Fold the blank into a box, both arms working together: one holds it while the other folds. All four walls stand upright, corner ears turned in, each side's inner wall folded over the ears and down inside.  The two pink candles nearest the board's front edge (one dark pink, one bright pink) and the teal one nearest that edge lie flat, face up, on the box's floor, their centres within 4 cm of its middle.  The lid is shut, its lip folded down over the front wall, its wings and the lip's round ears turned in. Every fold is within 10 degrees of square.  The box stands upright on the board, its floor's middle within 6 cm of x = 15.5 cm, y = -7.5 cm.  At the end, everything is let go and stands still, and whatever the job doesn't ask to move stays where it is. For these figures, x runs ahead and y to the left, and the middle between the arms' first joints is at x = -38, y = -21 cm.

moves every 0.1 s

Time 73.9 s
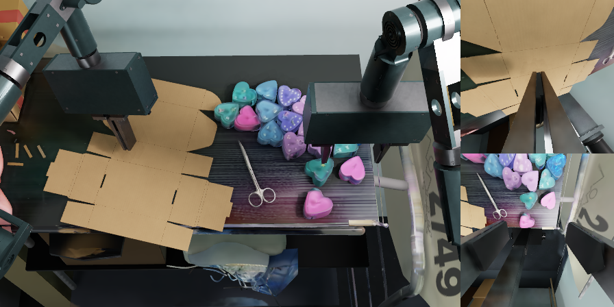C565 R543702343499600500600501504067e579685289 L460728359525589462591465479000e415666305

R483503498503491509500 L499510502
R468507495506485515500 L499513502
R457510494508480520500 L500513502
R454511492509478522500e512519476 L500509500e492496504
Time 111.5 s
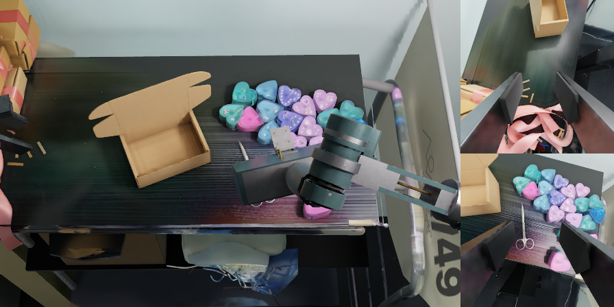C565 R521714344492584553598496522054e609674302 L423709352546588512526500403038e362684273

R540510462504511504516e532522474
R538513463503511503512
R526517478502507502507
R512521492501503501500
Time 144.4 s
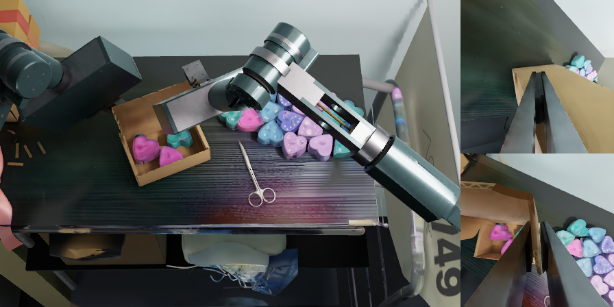C565 R485711369474585546590503544005e580671302 L460712366536590522583458536000e403691283

R491498495499520502495 Le489497504
R496499498499510502500
R498498499
R500499500500501500511
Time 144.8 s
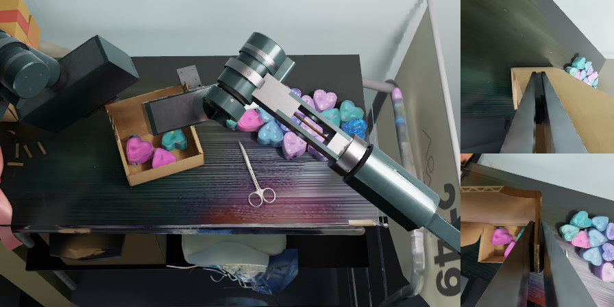C565 R484711368479585548594505532006e575671300 L458712366535591523583458536000e401690284

R500499500500501500511
R500500500500500500518e505494506
R500500500500500500513e506493507
R502498495499499498500 Le493498502
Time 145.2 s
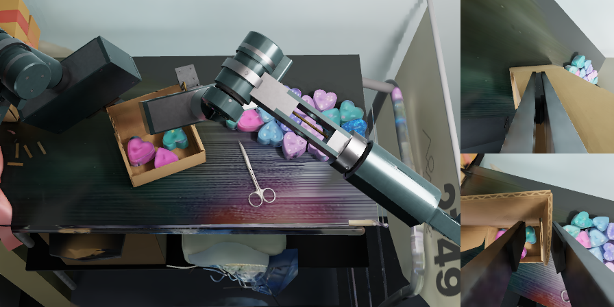C565 R483711367479585548595505532026e575669302 L459712366536591522583458536000e401690284

R505498489498498497500 Le493498502
R508495481495496495500
R512495475493495493500
R515494478490494496500
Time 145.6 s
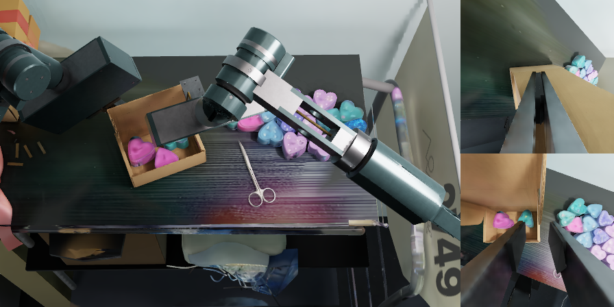C565 R488709359483591538593501538026e577669302 L459713366536591522583458536000e399690284

R518496480487494498500
R527500487488497505495e532504506
R532503492490500512495e548516498
R532513490491502515492
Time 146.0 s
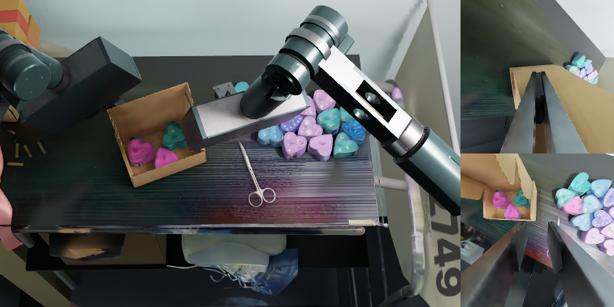C565 R498709353471593522590518540021e589673302 L459713366536591522583458536000e399690284

R525521485490502516492
R515521483491500512492
R506518485493500508493
R500510490496500504494
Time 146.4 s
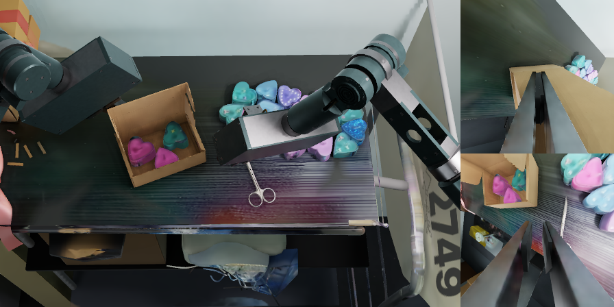C565 R503717347457589512586537536010e600682295 L459713366536591522583458536000e399690284

R500503496499500501495
R500500499500500500495
R499500498
R499500498
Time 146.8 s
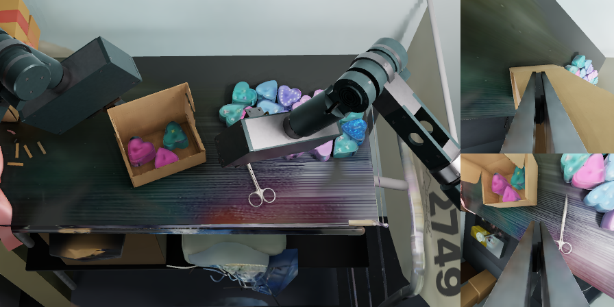C565 R503717347456589512585537536000e601683294 L459713366536591522583458536000e399690284

R499499498
hold
hold
hold
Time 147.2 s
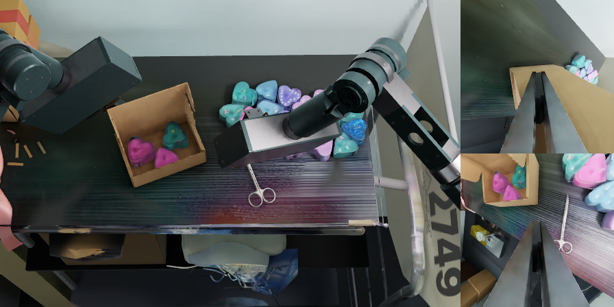C565 R503717347456589512585537537000e601683295 L459713366536591522583458536000e399690284

hold
L500500495
L501500491499501502500
L502503485498501504500
L503504482499501504500
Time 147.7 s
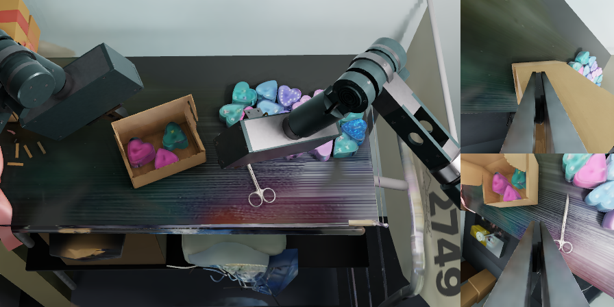C565 R503717347456589512585537537000e601683295 L460713361533592521585462536000e399690284

L502508482498501505500
L501512482497501506500
L501514486498500506500
L500518488497500507500
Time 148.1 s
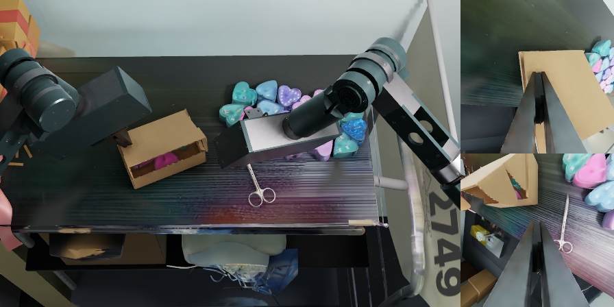C565 R503717347456589512585537537000e601683295 L460718355524595517588471537000e400691282

R494502498 L499518491495501506500
R489504496 L497517494494501505500
R478507493 L497513498495501502500
R470510490 L498509501495501500500
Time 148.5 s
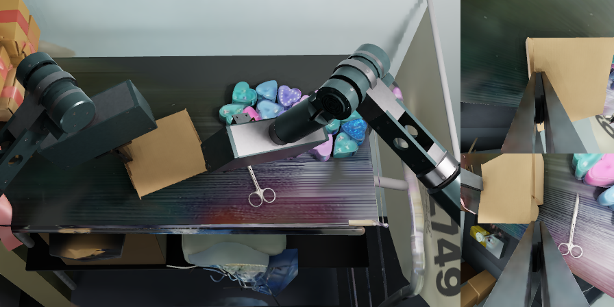C565 R497719345457589512586537537000e597683294 L459725352519598509590479537000e401691283

R467510488499501500500 L499506501
R466511488 L500503501
R474507490
R483504493 Le494498502
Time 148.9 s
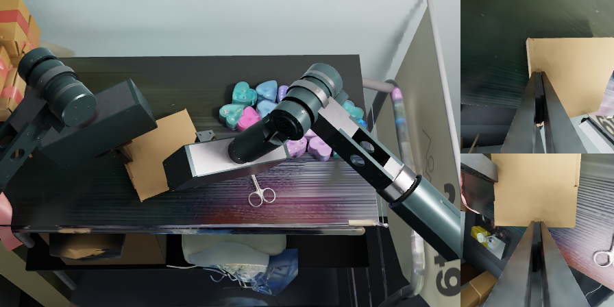C565 R485723341457589512586537536000e588683293 L460726352520598507590479537000e401690283

R491502497 Le494498502
R498501499
hold
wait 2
R500503500500499500500
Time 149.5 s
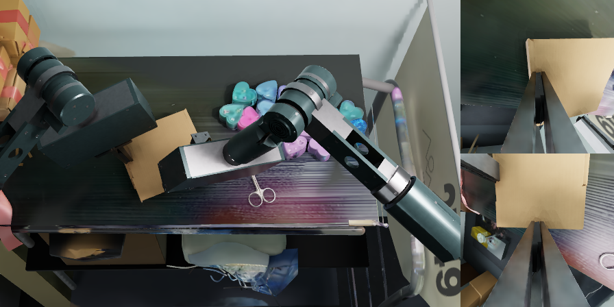C565 R484723340457589512586537535000e587683292 L459726352520598507590479537000e400690284

R501506500
R501511501500498500500
R500515501
R500515503
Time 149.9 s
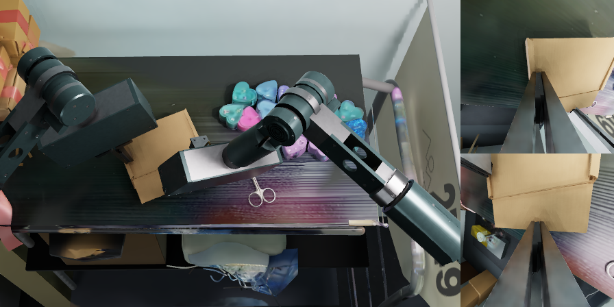C565 R484728341456589511585537537000e587684292 L459726352520598507590479537000e400690284

R499515504
R498513506
R497510508
R495505510
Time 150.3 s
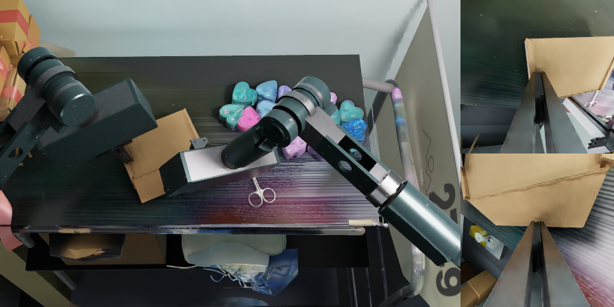C565 R483733343457590510585537537000e586684291 L459726352520598507590479537000e400690284

R495502512
R495500512
R495499510
R496499508
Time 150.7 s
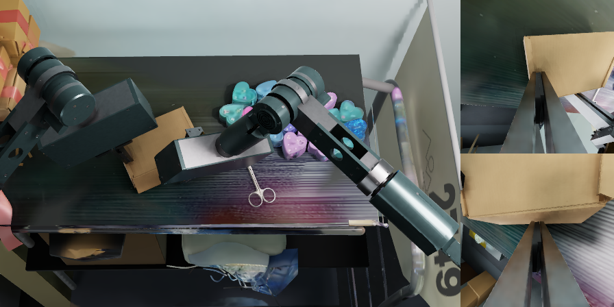C565 R481734348457590510585537537000e583682293 L459726352520598507590479537000e400690284

R497499505
R499500502e503496505
Re504497504
hold
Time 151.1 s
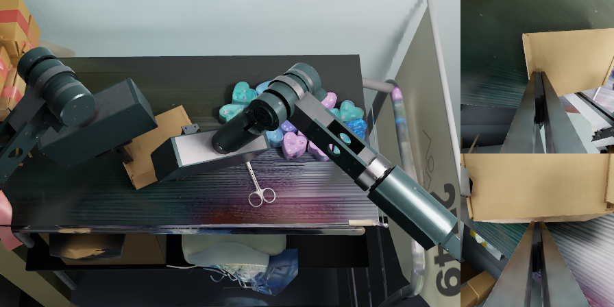C565 R480733348456589510585537538000e582680294 L459726352520598507590479537000e400690284

hold
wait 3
R502498498 L501496500
R505496496 L501491500
R510492492500500500506 L501488500
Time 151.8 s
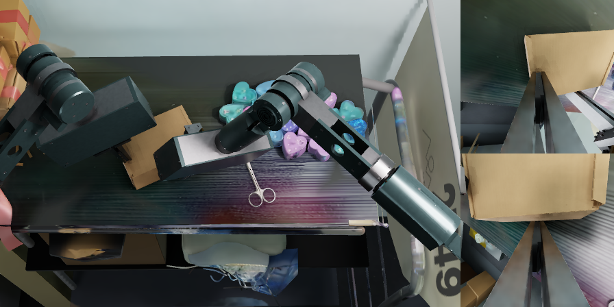C565 R481732348456589511585537538000e584681294 L459724352519598507590480538000e400689285

R515489489500501499506 L500486501
R521485489500504497514 L493484500500503501510
R526483491499506496513 L487482499500505501510
R529481492498508494519 L480483499501507501520
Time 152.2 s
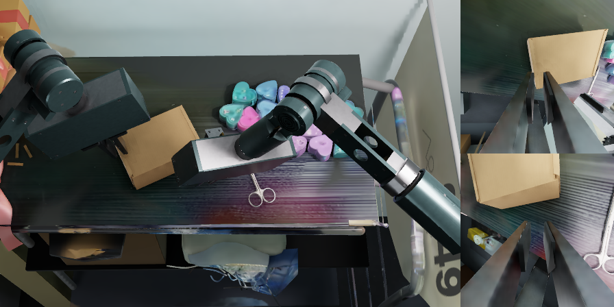C565 R491725343462592512589533531020e591682295 L456717351519598505593481532016e399687287

R530480493498509493515 L474487498500509501516
R530479493498508494519 L473489498500509502520
R531479493498508494515 L472488498500509502515
R530479493499509494519 L472488498500510502520
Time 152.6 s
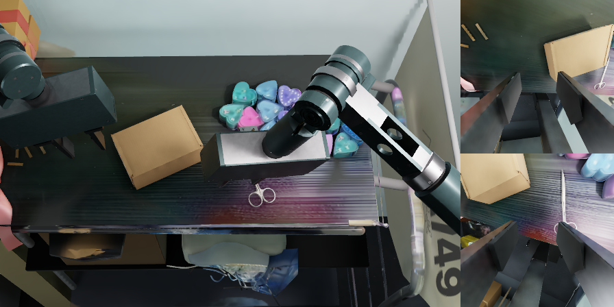C565 R504717339473595513595525518050e595680297 L445712350517599502597483518047e391685289

R530479493499509494515 L472488498500509502516
R529480493498508494519 L473488498500509502520
R529480493498508493515 L473488498500509502515
R521484495499506495510e500499502 L479491499500507501512
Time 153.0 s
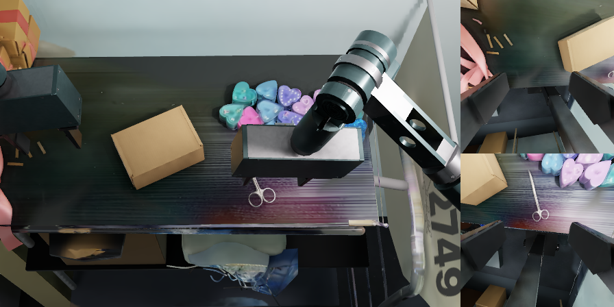C565 R517708337484598513599515506076e598678299 L434707348515599500599485505075e384682290

R513489497500504497506e499501499 L485493499500505501508
R505495498 L492497500
L498499500
hold
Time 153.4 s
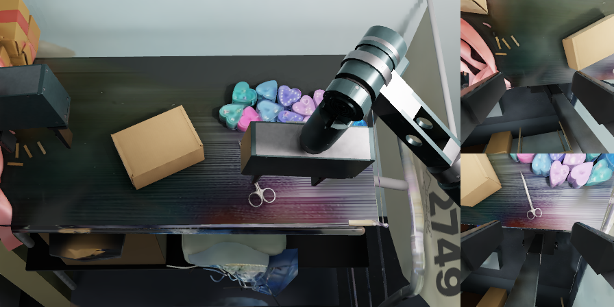C565 R520707336487598513599513503080e597678299 L431706348514599499599486502079e381681290

hold
hold
hold
hold
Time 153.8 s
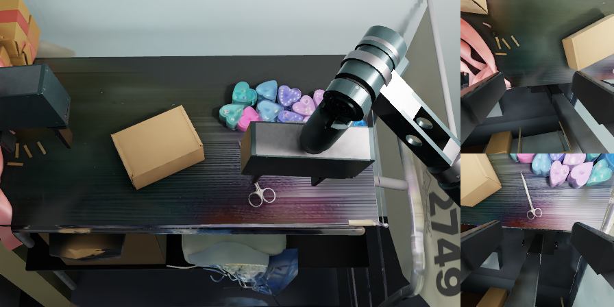C565 R520707336487598513599513503080e597678299 L431706348514599499599486502079e381681290

hold
hold
hold
hold
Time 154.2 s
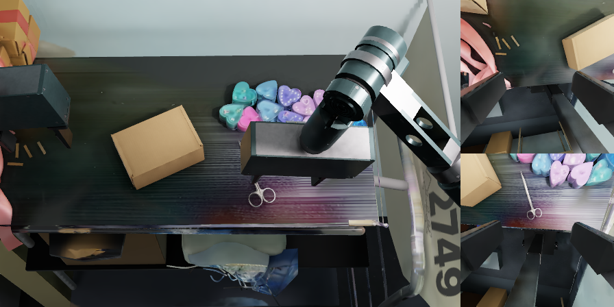C565 R520707336487598513599513503080e597678299 L431706348514599499599486502079e381681290

hold
hold
hold
hold
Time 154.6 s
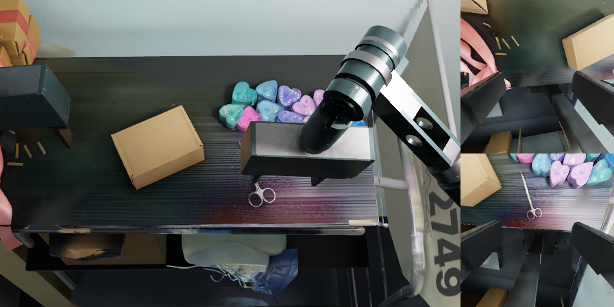C565 R520707336487598513599513503080e597678299 L431706348514599499599486502079e381681290

done
